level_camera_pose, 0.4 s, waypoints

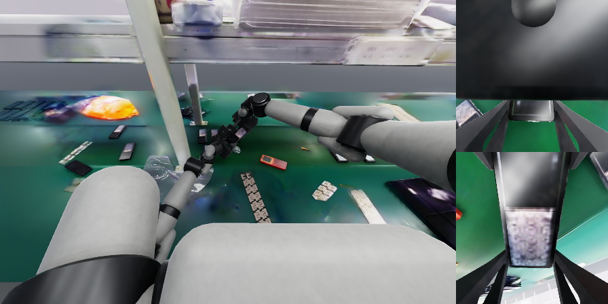R 88 435 581, 12 92 36, -71 -18 69, 52. L 19 468 521, 64 24 73, 71 19 -68, 52. Base. Camera 566, 0 72 69, 100 -1 0
R522609395512592536429482569052 L505617380564524573571519432052 B500500500

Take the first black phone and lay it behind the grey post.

R522609395512592536429482569081 L505617380564524573571519432034
